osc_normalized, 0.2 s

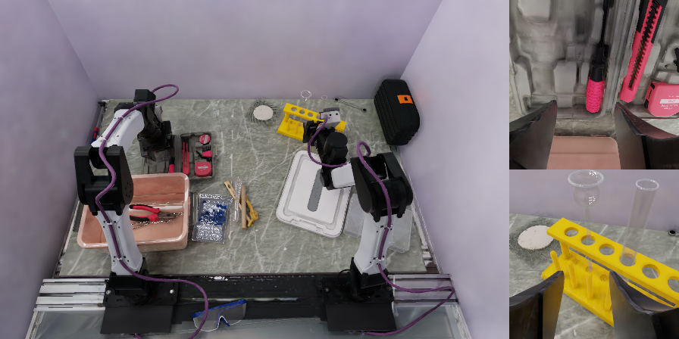R 519 -213 135, 98 18 -1, 18 -98 0, 44. L 429 290 81, 26 -5 -96, 19 -98 10, 57. Camera -166 9 965, 52 -3 -86, -2 -100 2

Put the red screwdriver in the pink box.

[0.000, 0.000, 0.000, 0.000, 0.000, 0.000, 0.00, 0.011, 0.000, -0.053, -0.006, 0.001, -0.012, -0.27]
